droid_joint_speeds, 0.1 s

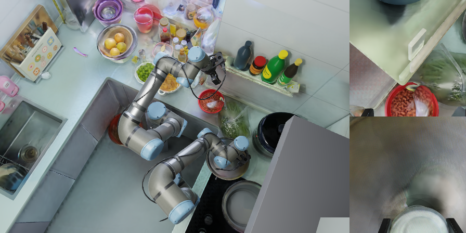R joints -61 -79 -127 -65 91 91, 378 -145 152, -4 -3 -100, -88 -47 5, 55. L joints -45 -53 -110 -86 72 40, 371 267 434, 49 0 -87, 2 -100 1, 88. Camera -15 -418 1824, 7 33 -94, 98 -20 0

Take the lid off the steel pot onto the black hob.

[0.00, -0.29, -0.46, 0.75, 0.00, -0.01, 0.84, 0.00, 0.00, 0.00, 0.00, 0.00, 0.00, 0.00]
